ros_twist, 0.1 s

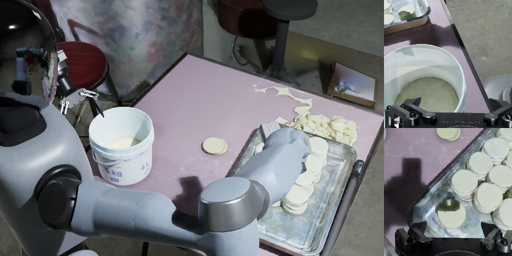R 495 -246 191, 19 40 -90, 91 -42 0, 84. L 261 238 199, 13 -62 -78, -99 -10 -8, 103. Camera -224 -858 1243, 46 58 -67, 78 -63 0

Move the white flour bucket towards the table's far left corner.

right_twist: {linear: {x: 0.000, y: 0.000, z: 0.000}, angular: {x: 0.00, y: 0.00, z: 0.00}}
right_gripper: {position: 0.085}
left_twist: {linear: {x: -0.004, y: -0.002, z: 0.002}, angular: {x: -0.03, y: -0.04, z: -0.07}}
left_gripper: {position: 0.103}
